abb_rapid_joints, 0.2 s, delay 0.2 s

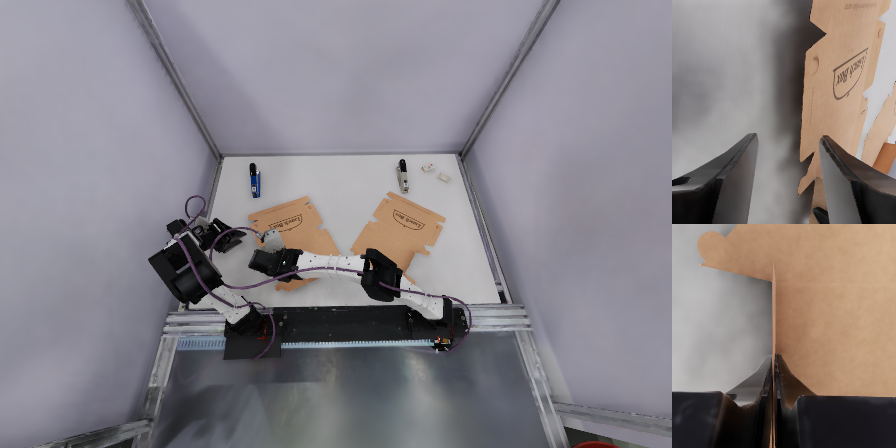R joints 75 141 122 -43 30 43, 198 228 48, 57 29 -77, 42 -91 -2, 2. L joints 39 98 50 -24 52 -7, 309 388 60, 65 -48 -59, 30 -56 78, 44. Camera -140 39 951, 49 -1 -87, -3 -100 0
T_ROB_R: MoveAbsJ [75.0,140.9,122.0,-42.6,30.2,43.1], vmax, fine, tool0;
T_ROB_R: g_MoveTo 1.7;
T_ROB_L: MoveAbsJ [39.0,98.2,50.5,-23.7,51.8,-7.1], vmax, fine, tool0;
T_ROB_L: g_MoveTo 43.7;

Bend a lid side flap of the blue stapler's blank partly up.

T_ROB_R: g_MoveTo 0.0;
T_ROB_L: MoveAbsJ [38.2,98.5,48.7,-18.6,53.7,-10.0], vmax, fine, tool0;
T_ROB_L: g_MoveTo 44.1;
